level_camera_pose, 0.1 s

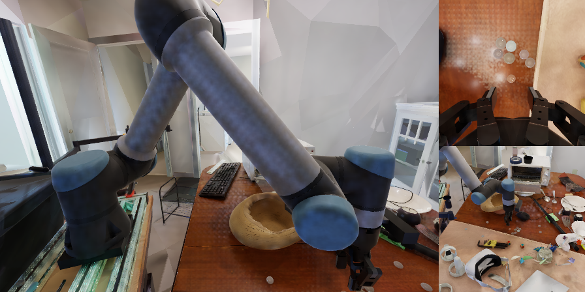R 283 415 318, 1 100 0, -9 0 -100, 44. Camera 492, -1 27 96, 100 5 0
R571604330501600500491500400044

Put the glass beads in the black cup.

R571607330500600500491500400044
